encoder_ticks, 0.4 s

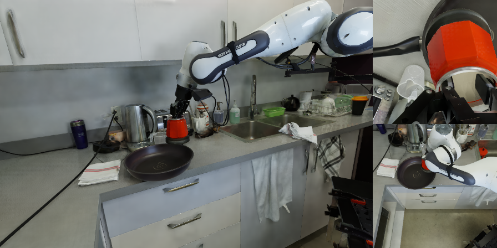R joints 5 36 -2 -74 0 134 1, 827 48 390, 40 1 -92, -5 100 -1, 36. Camera 355 708 573, 52 -82 -25, -85 -52 -7
2102,2455,2027,1203,2053,3568,2061,36

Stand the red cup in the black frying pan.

2149,2621,2051,1392,2040,3538,2059,70
